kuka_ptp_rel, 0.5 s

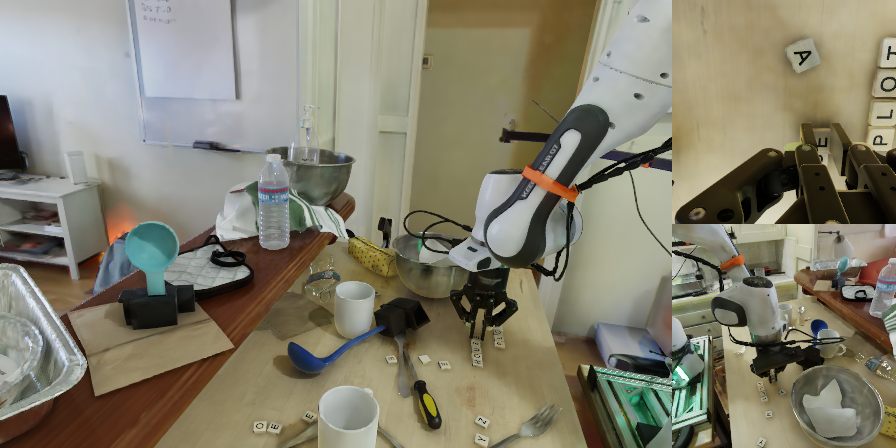R joints -4 2 -29 -160 5 163 -129, 317 -212 19, 1 0 -100, -100 -1 -1, 17. Camera 402 592 527, 26 -90 -35, -96 -29 4

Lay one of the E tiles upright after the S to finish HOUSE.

PTP_REL {A1 0.23, A2 0.75, A3 0.54, A4 -0.31, A5 1.33, A6 0.91, A7 -0.45}
GRIP(6.9)
